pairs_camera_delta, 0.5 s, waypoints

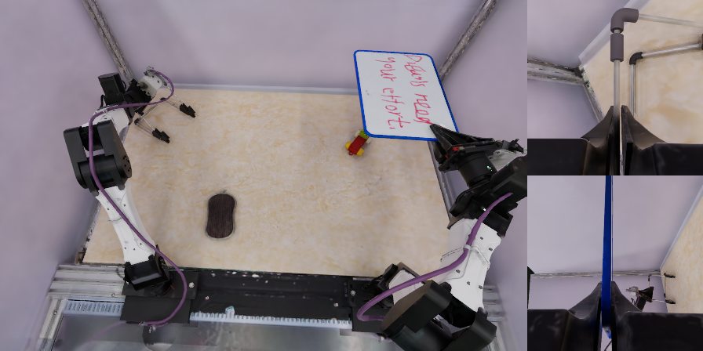R 392 -104 654, -16 -85 50, -2 50 86, 3. L -416 -277 1020, 20 -53 83, 70 67 26, 5. Camera 861, 0 -49 -87

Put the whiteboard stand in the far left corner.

R: position x=+0 y=+0 z=+0 grip=-3 | L: position x=-3 y=-2 z=-1 rotation rx=+0.6 ry=-0.3 rz=-0.7 grip=+34
